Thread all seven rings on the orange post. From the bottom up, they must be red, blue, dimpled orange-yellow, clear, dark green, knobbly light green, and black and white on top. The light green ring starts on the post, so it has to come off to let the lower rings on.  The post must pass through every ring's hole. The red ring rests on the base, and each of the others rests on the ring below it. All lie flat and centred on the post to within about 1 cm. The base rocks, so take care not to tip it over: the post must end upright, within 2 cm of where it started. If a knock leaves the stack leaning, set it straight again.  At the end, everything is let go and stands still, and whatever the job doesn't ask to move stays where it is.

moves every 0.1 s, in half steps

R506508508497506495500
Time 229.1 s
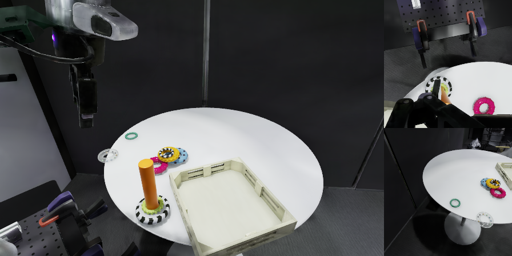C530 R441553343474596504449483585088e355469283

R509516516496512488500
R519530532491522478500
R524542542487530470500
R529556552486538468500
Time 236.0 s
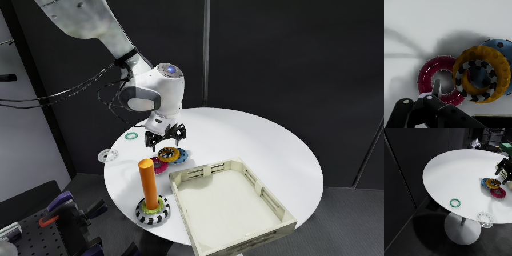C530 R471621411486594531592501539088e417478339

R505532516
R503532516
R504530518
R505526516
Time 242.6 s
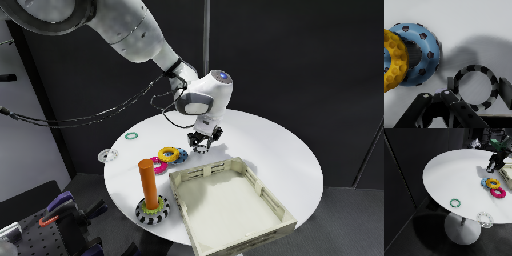C530 R507628422486594531592501540059e435499348

R523548518
R516544516
R513540513
R511536512
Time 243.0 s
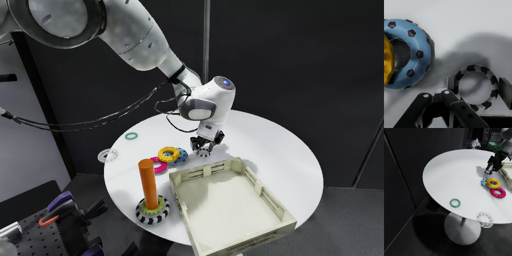C530 R509633423486594530592501540059e438504350

R509534510
R509532510
R508526509
R503522505
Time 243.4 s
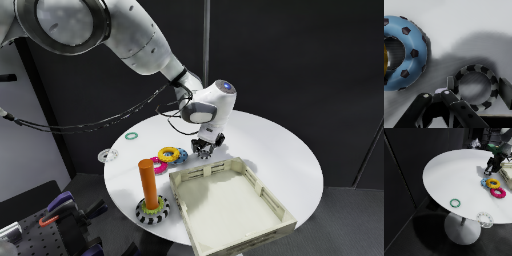C530 R510636424485594530592502539059e439506350

R499520502
R499516504
R499514504
R499514504
R499512504
R499512504
R499512504
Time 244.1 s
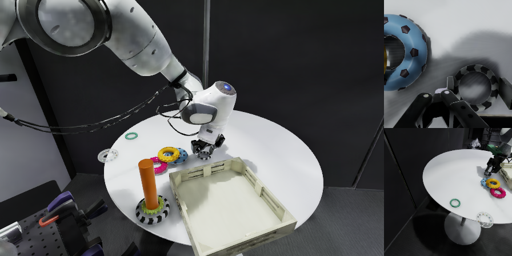C530 R509637423485594530592502539059e439507350

R499512504
R500510506
R500506506
R500502506
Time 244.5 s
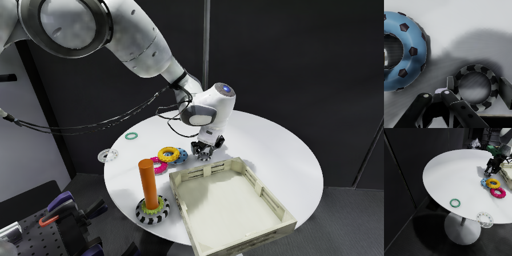C530 R510638424486594530592501540059e439508351

R501500504
hold
hold
hold
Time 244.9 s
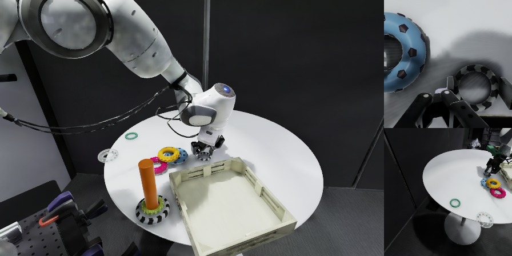C530 R510638424486594531592501540059e439508350

hold
hold
hold
R500500500500500500530
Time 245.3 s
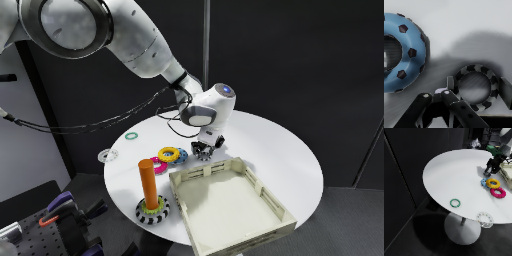C530 R510638424486594531592501540059e439508350

R500500500500500500530
R500500500500500500529
R500500500500500500520
R499498502500500500511
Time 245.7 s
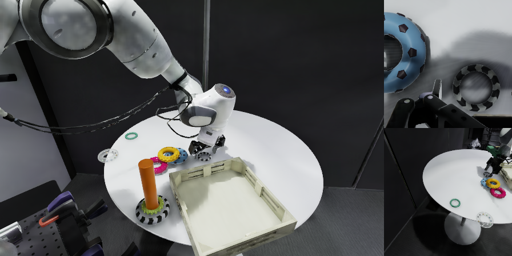C530 R509639424486594531592501540088e439508350

hold
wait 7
R498470493
R497442489
R473430472
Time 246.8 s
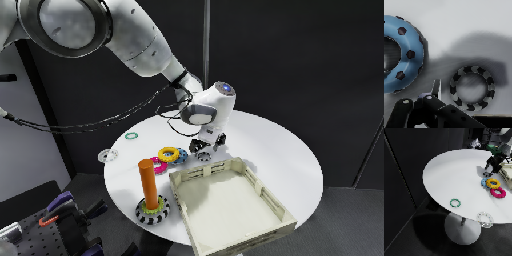C530 R510636425487594532592499540088e439506350

R448426455501500503500
R420432437503500505500
R429450442
R421460440503498505500
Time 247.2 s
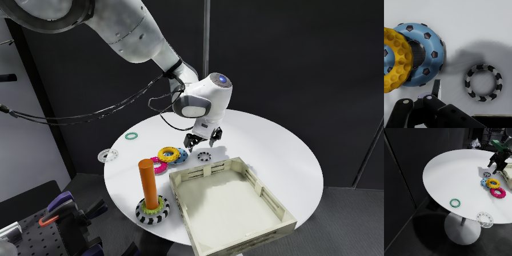C530 R504628420485593534592500540088e434497346

R415466440503498503500
R405468437505498504500
R418472443
R418472443504498501500
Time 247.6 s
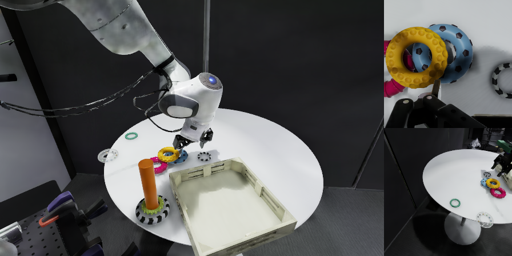C530 R494625415483592536591501540088e430489342

R421474446504498501500
R424478449
R434480452504498501500
R445492463
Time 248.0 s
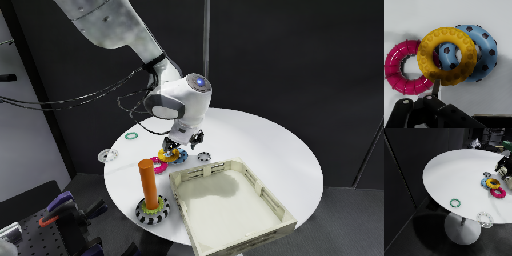C530 R486624410482591538591501541088e427484339

R456500473
R465506480
R471508486
R477508488
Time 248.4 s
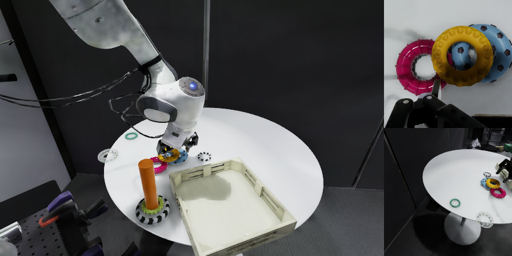C530 R481625408481590539591501542088e425483338

R479506489
R482502485
R482500484
R486496485
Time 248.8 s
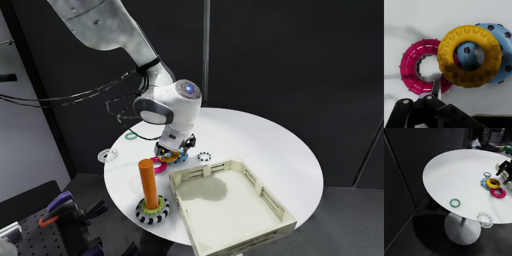C530 R479627407481590539591501542088e425482338

R490494486
R493492489
R493490489
R492490491
R492490491
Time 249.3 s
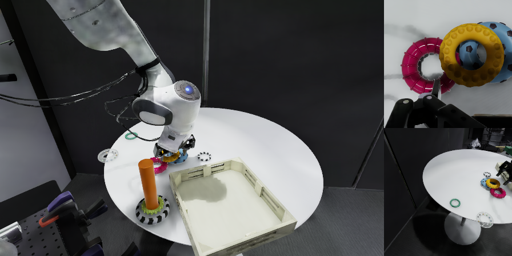C530 R478627407482590539591501542088e425482338

R494490492
R496492494
R497494497
hold
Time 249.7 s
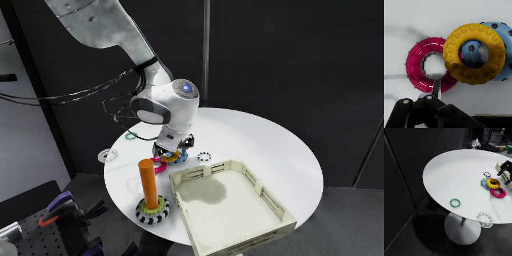C530 R477626406482590539591500542088e424481337

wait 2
R502504501
R502504501
R502504501
R502504501
R502504501
R502504501
R502504501
R502504501
R502504501
R502504501
R502504501
R501502503
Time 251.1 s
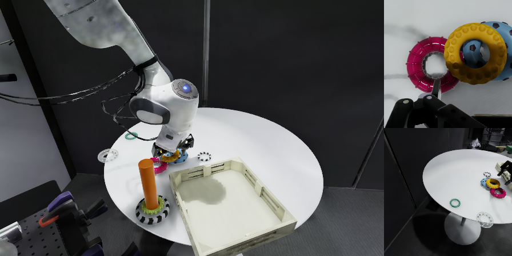C530 R477626405482590539591501542088e424481337

hold
R503500503
R503498503
R504508508
R504516512
R505526516
R504530520
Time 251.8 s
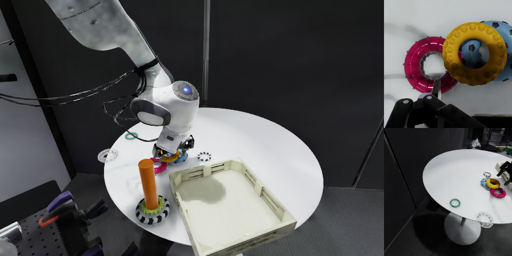C530 R477628406482590539591501541088e425482337

R501532522
R501530522
R499524523
R497518522
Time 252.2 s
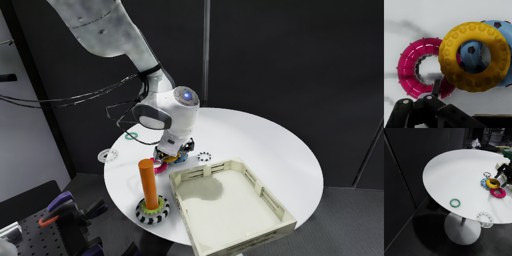C530 R477631408482590539591501541088e428485339

R494512523
R492506525
R490504524
R489502526
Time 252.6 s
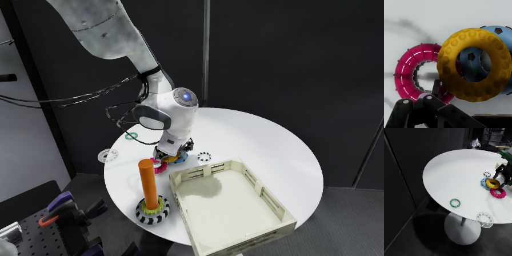C530 R476633411481590539591501542088e428486340

R489502515
R488502504
R489502501
R492502499
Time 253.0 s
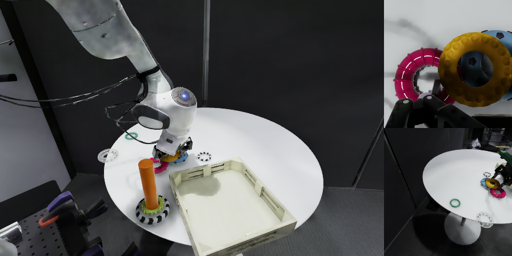C530 R476633412482590539591500542088e428486341

R492500499
R492500499
R492500499
R492500499
R492500497
R492500497
R495498496
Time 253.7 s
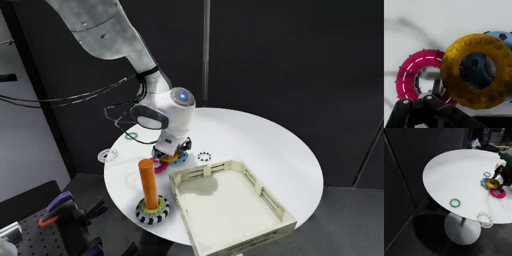C530 R475633412482590539591500542088e428486341

R499498497
R499496496
R501496496
R501496496
R501496496
R499496497
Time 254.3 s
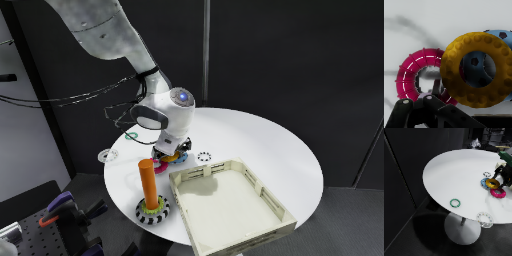C530 R475633412482590539591500542088e428486341

R498496499
R498496499
hold
hold
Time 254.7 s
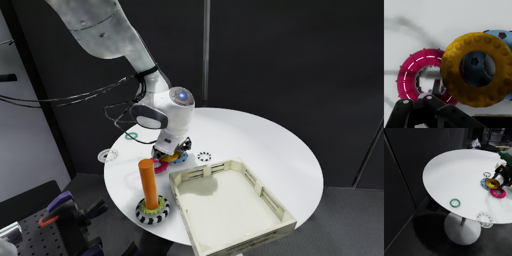C530 R475633412482591539591500541088e427486341

hold
hold
R499500502500500500472
R499500502500500500472
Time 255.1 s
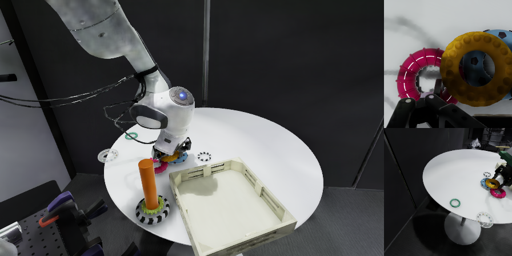C530 R475633412482591539591500541082e427486341

R499500502500500500475
R498502499499500502483
R498504499499500502484
R498504499500500500484
R498504499500498500484
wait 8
R497476503
R494448504
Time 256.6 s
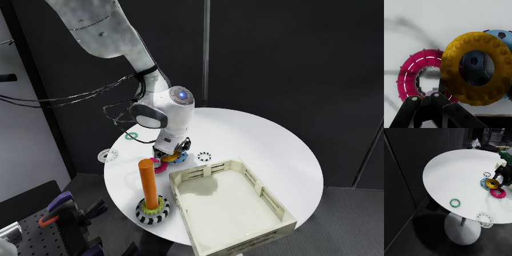C530 R474632412482590539591500542077e426485341

R473448525
R456452542498502499490
R439464557
R451474545
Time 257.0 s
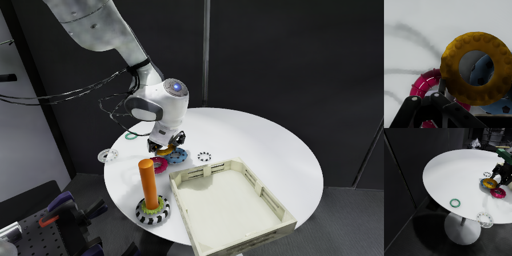C530 R467628418480590538590502543077e423483343

R452484547499506497490
R456492551499508496490
R451496559501510496490
R461494552501510496490
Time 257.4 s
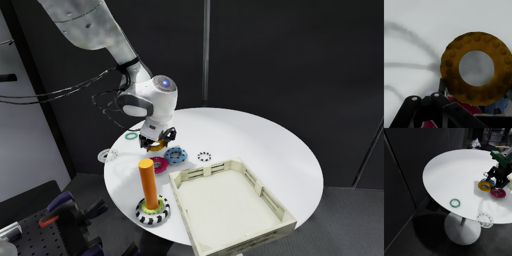C530 R458628425479591537590502544076e419483346

R462504557501510496490
R466510556501510496490
R473514550501510496490
R480522546503510497490
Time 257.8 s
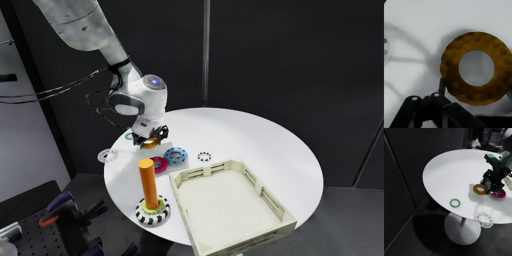C530 R451630430480591536590502544076e418484349

R490528541503510497490
R502526537503510497490
R510526533503508497490
R514522532505508497490
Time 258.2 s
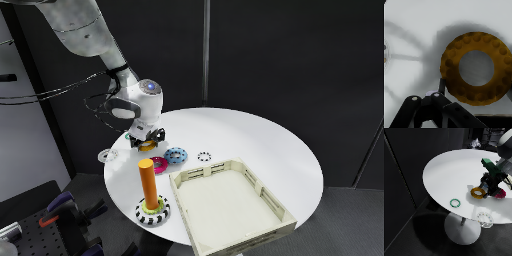C530 R448635432480591536590503543076e418487352

R515520530505508497490
R515516530506506496490
R516516528506506496490
R516510527506506496490
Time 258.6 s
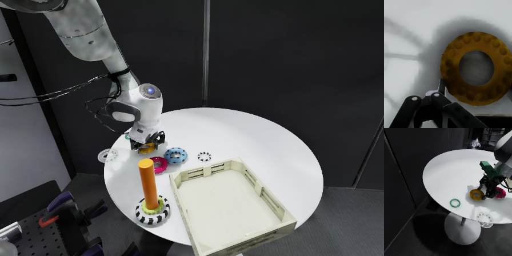C530 R447638433481591536591503542076e420489353

R514506522506504496490
R513502517506504496490
R513500517506504496490
R513500517505504497490
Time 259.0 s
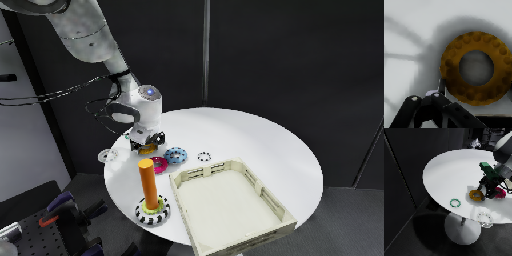C530 R447639433481591536591502542076e420490354

R513500517505504497490
R513498517505504497490
R513498517505504497490
R513498517505504497490
R514500515505504497490
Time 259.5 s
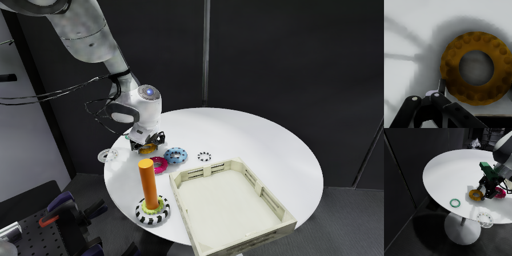C530 R448639434482591537591501541076e421490354

R513500513
R510498508
R507498504
hold
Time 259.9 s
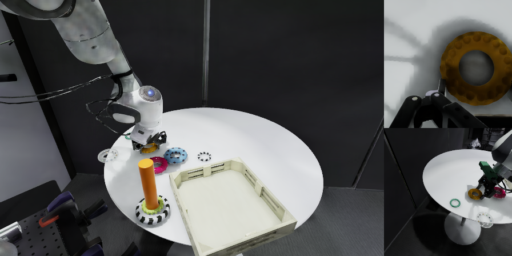C530 R449639435483591539592500540076e422491354

hold
R496498499
R496498499
R497498497
R497498497
R499498497
R499498497
R499498497
R499498497
R499498497
R499498497
R499498497
R499498497
R499498497
R499498497500500500514
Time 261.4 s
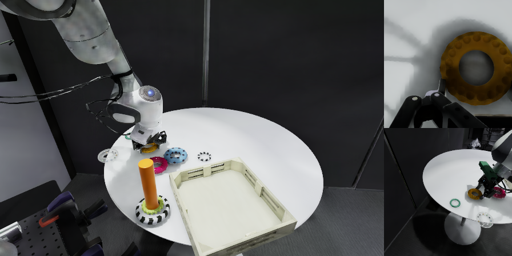C530 R449639435483591539592500540076e422491354

R499498497500500500512
R499498497500500500512
hold
hold
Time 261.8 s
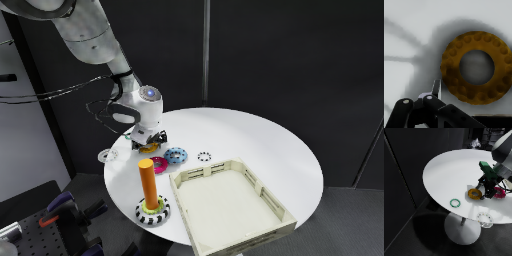C530 R449639435483591539592500540088e422491354

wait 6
R504498487
R511494472
R516474465
R519452462
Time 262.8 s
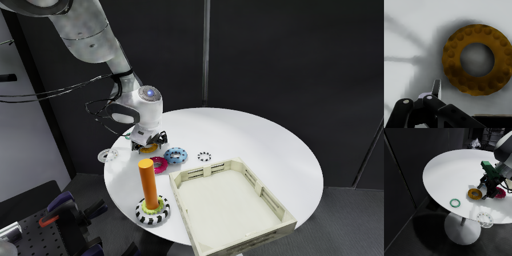C530 R450638432484591539592500540088e421489352

R517418449
R511392436503500503500
R503374417504502506500
R500368401508504509500
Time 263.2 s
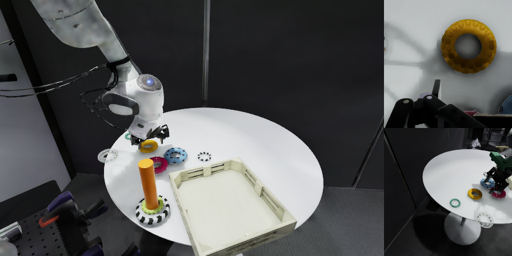C530 R454625425485590541592499538088e416480343

R495368389508504509500
R494372384510504508500
R496380379510504508500
R498388375510504508500
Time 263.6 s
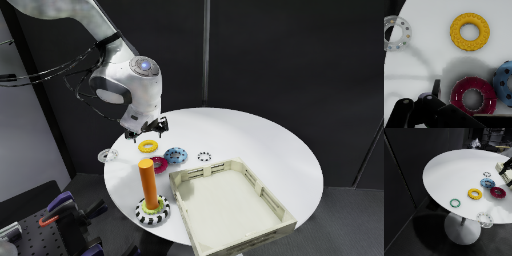C530 R455608409483588545594499535088e404468329

R497406383510502508500
R500422392509502505500
R499434403509502505500
R497456434505500504500
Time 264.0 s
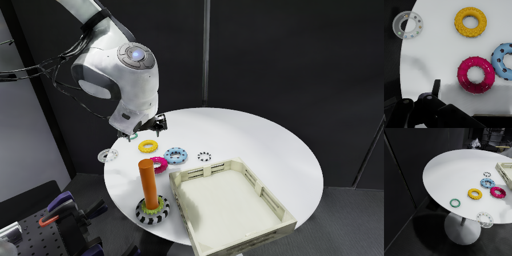C530 R456598395483585550594499533088e393463319

R499462432505498504500
R503464427503498503500
R510462415504498506500
R510468432
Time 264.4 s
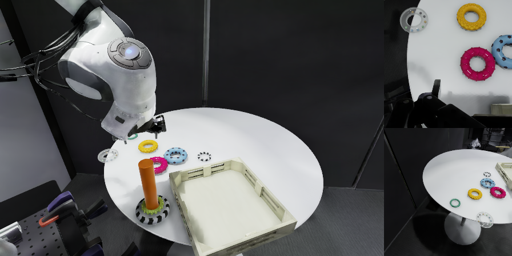C530 R457593384483583553595499531088e386462313

R511468428505500504500
R511470423
R511470411505500504500
R509474429
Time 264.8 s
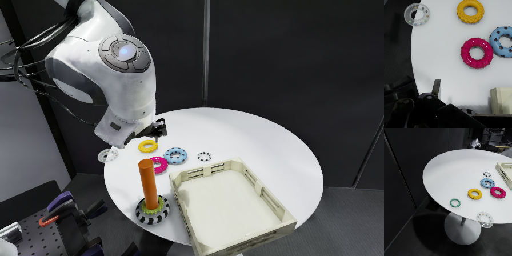C530 R459589373483581556595499530088e382461309

R511480423505500504500
R513486418505500504500
R517492406506500506500
R514494427504500506500
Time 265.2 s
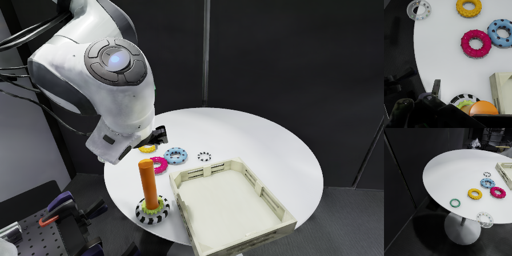C530 R461587362484579559596499528088e380461306

R515512429504500506500
R517532432504500506500
R518550426504500506500
R522572436504500506500
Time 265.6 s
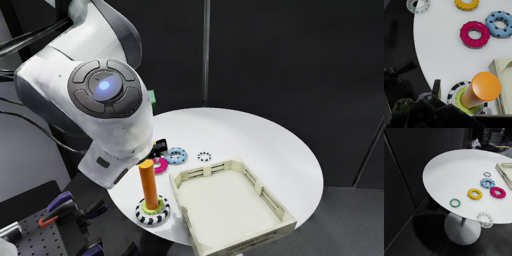C530 R463591353485577562597498526088e384461305

R521590450506500508500
R524600466506500508500
R526580479504500506500
R532580481
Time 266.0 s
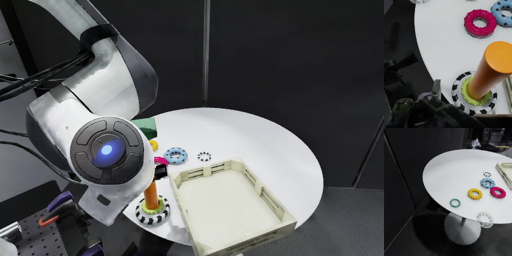C530 R462602349483574565597499526088e395463307

R535574482501502503500
R535570482
R532562481
R530556480
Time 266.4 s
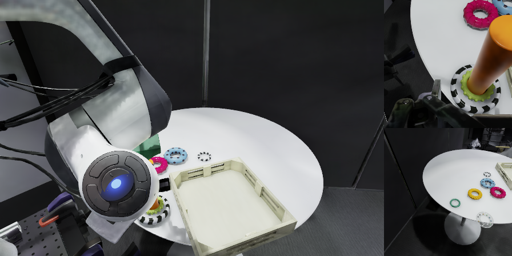C530 R463610348483573566597500525088e405465309

R529550482
R527542484
R526538485
R524536485
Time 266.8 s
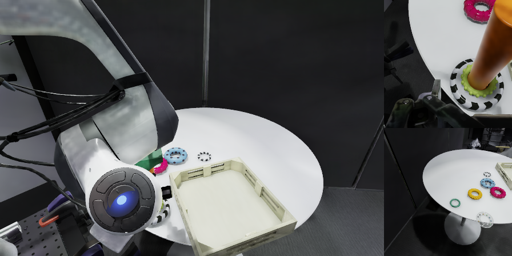C530 R464615347483573566597500525088e410467311

R523532487
R518526485
R514520484
R513516485
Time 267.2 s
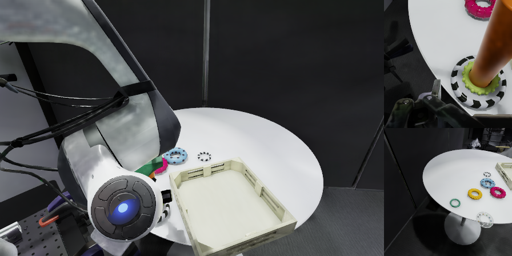C530 R464617346483573566597500525088e412468311

R515514486
R516512489
R515512488
R515512488
R515512488
R514510490
